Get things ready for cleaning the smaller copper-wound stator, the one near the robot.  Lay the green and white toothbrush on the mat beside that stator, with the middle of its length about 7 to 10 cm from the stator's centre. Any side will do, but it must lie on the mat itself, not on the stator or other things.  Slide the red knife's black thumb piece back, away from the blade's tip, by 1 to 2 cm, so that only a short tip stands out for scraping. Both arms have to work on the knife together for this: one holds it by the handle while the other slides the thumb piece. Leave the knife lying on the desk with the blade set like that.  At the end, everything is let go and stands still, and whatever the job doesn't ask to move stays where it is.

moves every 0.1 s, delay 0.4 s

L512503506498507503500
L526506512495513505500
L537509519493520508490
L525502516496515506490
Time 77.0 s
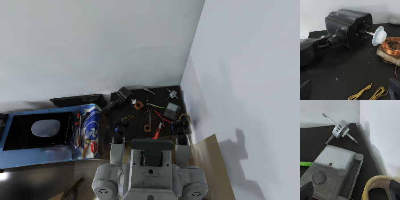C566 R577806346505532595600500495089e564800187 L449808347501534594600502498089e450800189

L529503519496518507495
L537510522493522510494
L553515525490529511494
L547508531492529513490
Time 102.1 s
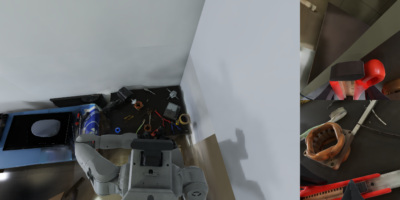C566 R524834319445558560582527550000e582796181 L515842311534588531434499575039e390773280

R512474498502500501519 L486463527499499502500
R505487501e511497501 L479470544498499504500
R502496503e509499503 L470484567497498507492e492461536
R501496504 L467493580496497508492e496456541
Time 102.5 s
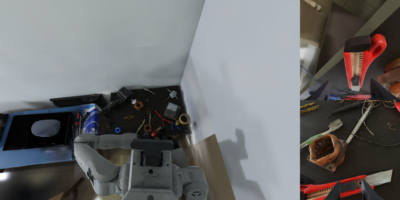C566 R530824319445558560583526550032e585795181 L515832309535589529434501576047e389771281

R501495505 L466505586493498509490e503458545
R501494505 L464508601494497510495e510461546
R501496503 L466513600495497509494e515466545
R501497502 L472515592496497508500e519470543
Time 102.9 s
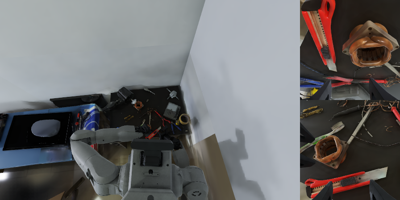C566 R532820317445558560582527550043e588794180 L509822323531591526434501575041e387763288

R500498501e509499504 L481512568498498505500e517476534
Re510499504 L488509544499499504500e513483523
L497500521
L502499504
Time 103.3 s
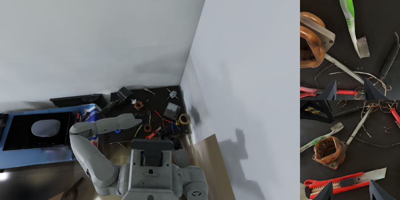C566 R532820318445557560582526550043e589794180 L500828348522596518432501573032e389753299

R500499501 L503500498
hold
hold
hold
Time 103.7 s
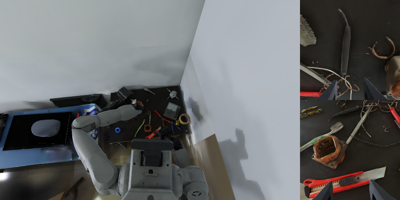C566 R533820318445558560582526550043e591793180 L495831364517597518430499572031e393747307

L501503499
L500505499500502500500
L500506498
L499507499
L499506500501501500500e500496503
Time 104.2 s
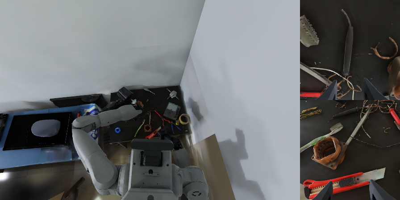C566 R533820318445557561582526550043e591793180 L496831364517597518431499572031e393747307

L500506500e500495503
L500506499500502500500
L501503505
L500502505502501500500
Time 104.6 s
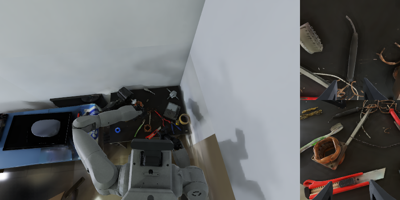C566 R533819318445557561582526550043e591793180 L496833362517597516433500574031e393747308

L500504503
L500507500
L500506501
L501506502
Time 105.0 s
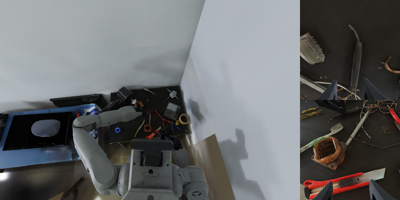C566 R533819318445557561582526550043e591793180 L496836361518597515434500575031e394747308

L500507502
L500507501
L500507500
L500507501
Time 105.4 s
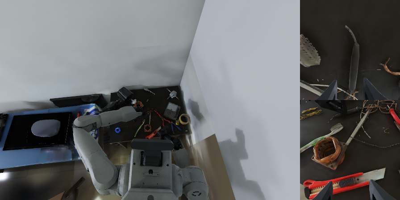C566 R533819318445557561582526550043e591793180 L496838362518597516435499576031e394747308

L501506501e501508496
L501507501e501509495
L500509499
L499508499
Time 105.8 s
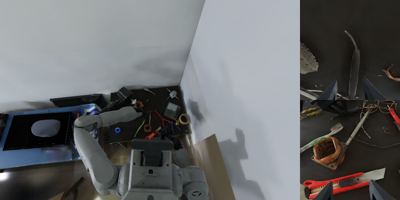C566 R533819318445557561582526550043e591793180 L496840362518597516435499576031e395748308

L499507501
L499509501
L500500500
hold
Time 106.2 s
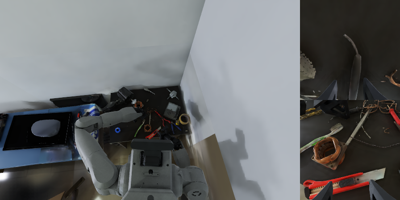C566 R533819318445557561582526550043e591793180 L496842362518597516435500576031e395750307

hold
hold
L500500500
L500499500
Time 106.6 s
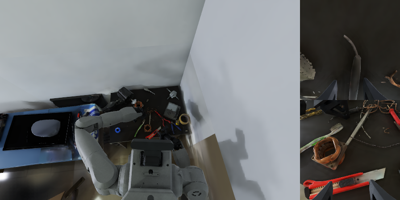C566 R533819318445557561582526550043e591793180 L496842362518597516435500576031e396750307

L500499500499500500470
L499499501499500500470
L499499501500500500484
L500499500500501500492
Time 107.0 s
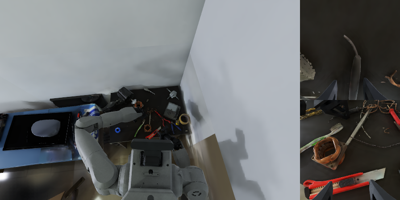C566 R533819318445557561582526550043e591793180 L496842362518597516435499576031e396751307

L500500500500501500492
L500500500500500500492
L501500502500497500492
L502499505500495500492
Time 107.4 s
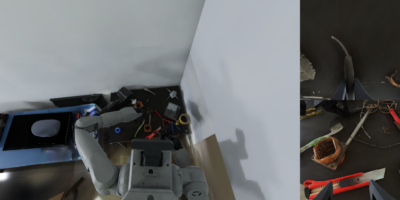C566 R533819318445557561582526550043e591793180 L496842362518597516435499576010e396751307

L503500506500494500492
L504500507500493500492
L504500507500493500492
L504500506500494499492
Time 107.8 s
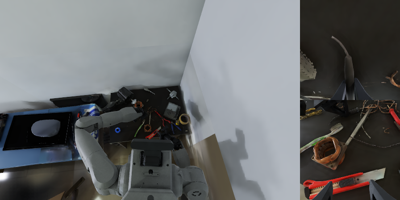C566 R533819318445557561582526550043e591793180 L496842362518597516433500574010e396751307

L503500504500496499492
L501500502
hold
hold
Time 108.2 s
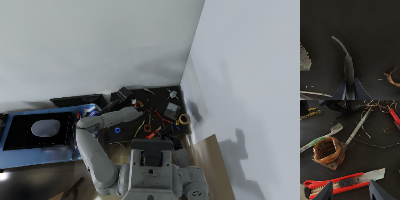C566 R533819318445557561582526550043e591793180 L497842364516597517427500568010e398753307

L500500502501500500519
L500500501501500500519
L500500501500500500516
hold
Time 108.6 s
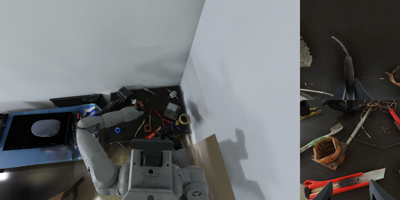C566 R533819318445557561582526550043e591793180 L498842364516597517425501566010e398754307

hold
hold
hold
L500488500
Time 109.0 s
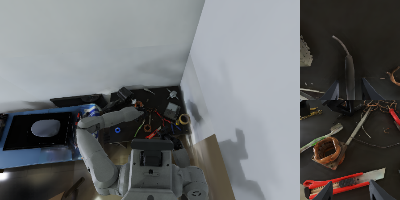C566 R533819318445557561582526550043e591793180 L498842365516597517425501566027e398754307

L500475500
L495461498500500500510
L489451497501500500510
L475451496501500500515e471464495
L467455492501500500510e466461490
L466464493501500501511
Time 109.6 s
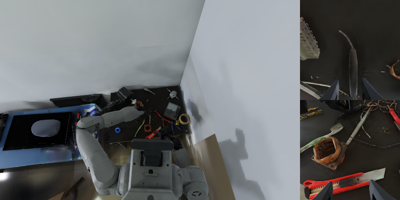C566 R533819318445557561582526550043e591793180 L499838363516597516425501566029e397752307

L470472496501499500507
L483488497
L493498496
L501500495
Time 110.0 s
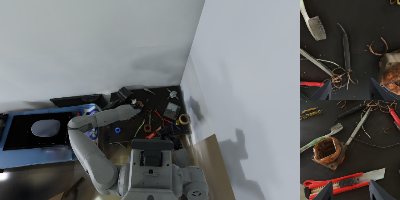C566 R533819318445557561582526550043e591793180 L491821361516597517426500567045e388742306

L502499496
L502500497
hold
hold
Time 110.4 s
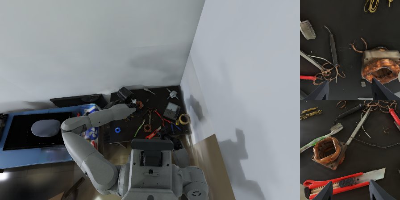C566 R533819318445557561582526550043e591793180 L484815362515597519424499565050e382737302

hold
hold
hold
hold
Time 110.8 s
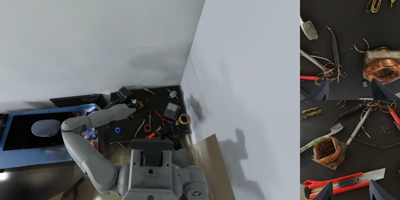C566 R533819318445557561582526550043e591793180 L484815361516597519425499566050e382737302

hold
hold
hold
hold
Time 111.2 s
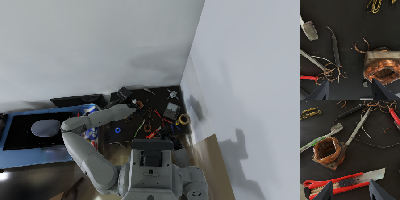C566 R533819318445557561582526550043e591793180 L484815361516597519425500566050e382737302

hold
hold
hold
hold
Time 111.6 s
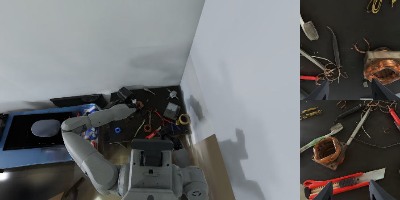C566 R533819318445557561582526550043e591793180 L484815361516597519425500566050e382737302

done
